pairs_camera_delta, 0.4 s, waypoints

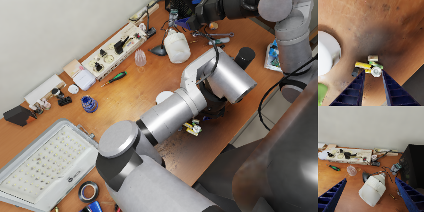R 86 -304 619, -69 -24 68, 57 -77 31, 103. L 141 38 680, 1 35 94, 96 24 -10, 36. Camera 720, 0 -34 -94

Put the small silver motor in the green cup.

L: position x=+0 y=+17 z=+50 rotation rx=+0.1 ry=-0.9 rz=-1.5 grip=-1
